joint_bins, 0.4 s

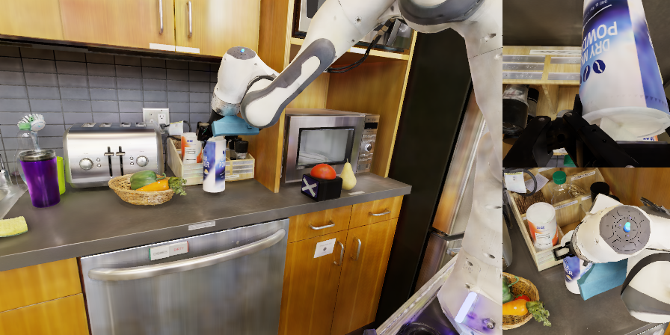R joints 26 21 -10 -107 -37 156 60, 722 199 174, 59 -13 -80, 21 98 0, 71. Camera -50 658 367, 74 -60 -29, -62 -79 5

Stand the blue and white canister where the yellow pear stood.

129 131 126 128 126 131 131 88
